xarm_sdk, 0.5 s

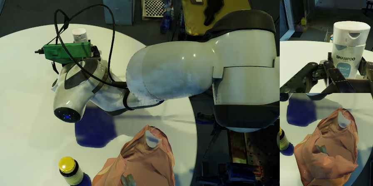R 720 -277 62, 10 -96 -26, -99 -11 2, 45. Camera 473 395 815, 4 -54 -84, -100 -7 0
arm.set_servo_cartesian([720.4, -276.8, 62.5, 175.5, -74.6, -79.6])
arm.set_gripper_position(433)

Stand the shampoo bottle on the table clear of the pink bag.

arm.set_servo_cartesian([719.9, -279.7, 47.6, 173.3, -73.5, -77.5])
arm.set_gripper_position(50)
